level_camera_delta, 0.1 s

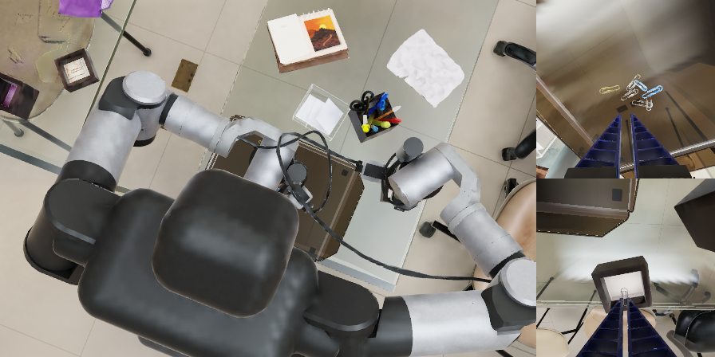R 297 1340 90, 0 100 0, 28 0 96, 8. L -4 1378 126, 2 100 -1, -74 1 -67, 15. Camera 1408, -1 100 8, 100 1 0

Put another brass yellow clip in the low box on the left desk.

R500500500500500500497 L506499499498468498499
